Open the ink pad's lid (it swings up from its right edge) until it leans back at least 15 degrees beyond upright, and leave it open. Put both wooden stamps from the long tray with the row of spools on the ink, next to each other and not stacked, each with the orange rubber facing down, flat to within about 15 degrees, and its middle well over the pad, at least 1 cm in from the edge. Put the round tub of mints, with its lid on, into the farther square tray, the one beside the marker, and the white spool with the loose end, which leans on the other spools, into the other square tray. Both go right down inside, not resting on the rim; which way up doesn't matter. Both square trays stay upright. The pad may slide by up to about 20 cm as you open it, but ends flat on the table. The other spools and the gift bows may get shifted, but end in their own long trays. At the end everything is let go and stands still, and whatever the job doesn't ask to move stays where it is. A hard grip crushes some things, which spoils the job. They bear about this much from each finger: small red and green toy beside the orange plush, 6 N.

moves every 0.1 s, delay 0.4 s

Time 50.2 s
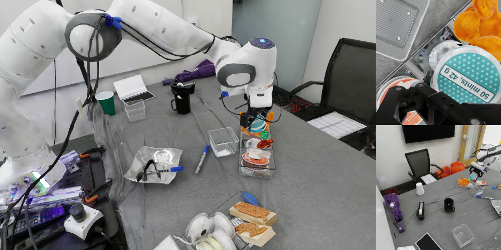C535 R553627426508598519578483560080e435524400

R447512492491485500490
R464514490494491499490
R476513488496495498490
R484506489497497498490
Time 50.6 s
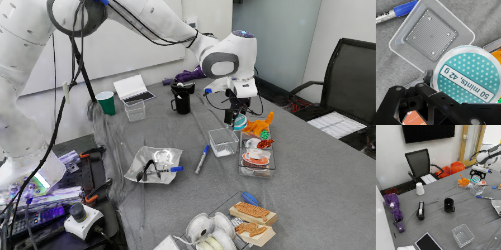C535 R534629428499600505562497578080e429514403

R489499492498497498490
R491495494498497498490
R493493495498498498490
R493493496498498498490
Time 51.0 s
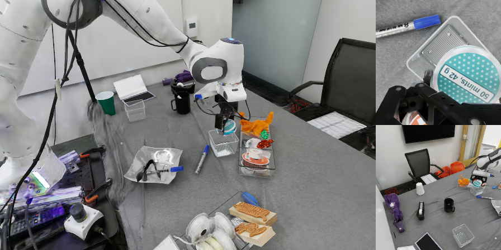C535 R528635427498600502557500582080e426511405

R493493496498498498490
R491494496
R490497497
R490500497
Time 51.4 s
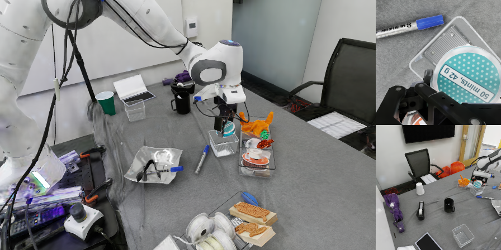C535 R528635427498600501557500582080e426510405

R493502498
R497503498
R500502499
R502501500
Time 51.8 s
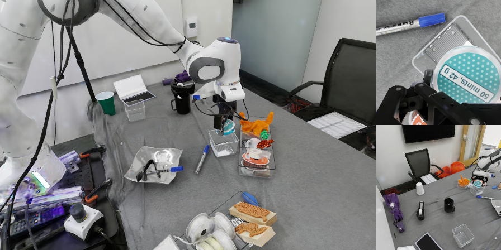C535 R526633426500600500555500583080e425508404

R503500501
R503500501
R503500501
R503500501
